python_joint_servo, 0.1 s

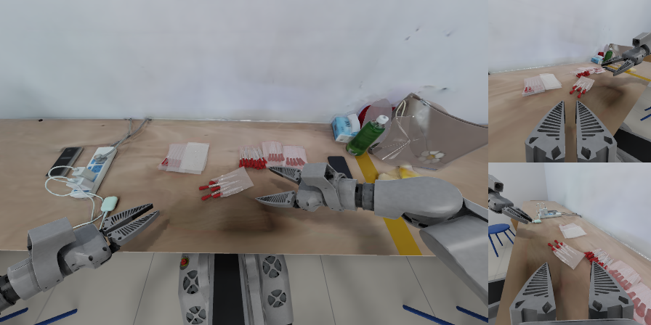R joints -100 -44 23 -134 20 -36 53, 287 -172 108, 49 67 -56, 83 -55 7, 103. L joints 110 32 -30 -137 -26 36 -49, 258 185 105, 59 -67 -46, -71 -69 9, 27. Base. Camera 79 -75 566, 55 -7 -83, -16 -99 -2
right.servo_j([-1.749, -0.762, 0.409, -2.332, 0.357, -0.635, 0.920])
right.gripper.move(0.103)
left.servo_j([1.925, 0.553, -0.517, -2.383, -0.453, 0.630, -0.857])
left.gripper.move(0.027)
base.move(0.000, 0.000, 0.000)

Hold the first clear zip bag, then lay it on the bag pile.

right.servo_j([-1.511, -0.919, 0.193, -2.123, 0.364, -0.524, 1.054])
right.gripper.move(0.104)
left.servo_j([1.776, 0.723, -0.403, -2.226, -0.432, 0.559, -0.981])
left.gripper.move(0.028)
